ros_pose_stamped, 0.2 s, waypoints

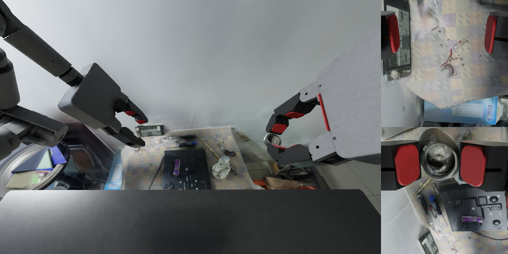R 337 -254 305, 23 6 -97, -95 21 -21, 20. L 476 212 161, 8 -31 -95, -100 -3 -8, 106. Base. Head 0 52. Camera 139 -1 638, 61 -1 -79, -1 -100 1
right_pose: {position: {x: 0.3375, y: -0.2537, z: 0.3050}, orientation: {x: -0.626, y: 0.771, z: -0.049, w: 0.110}}
right_gripper: {position: 0.0201}
left_pose: {position: {x: 0.4757, y: 0.2124, z: 0.1614}, orientation: {x: 0.702, y: -0.693, z: 0.140, w: 0.081}}
left_gripper: {position: 0.1060}
base: {forward: 0.0000, left: 0.0000, turn_left: 0.000}
head: {pan: 0.000, tilt: 0.906}

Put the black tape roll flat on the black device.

right_pose: {position: {x: 0.3575, y: -0.2438, z: 0.2950}, orientation: {x: -0.626, y: 0.771, z: -0.049, w: 0.110}}
right_gripper: {position: 0.0114}
left_pose: {position: {x: 0.4762, y: 0.2129, z: 0.1616}, orientation: {x: 0.705, y: -0.692, z: 0.133, w: 0.078}}
head: {pan: 0.000, tilt: 0.905}
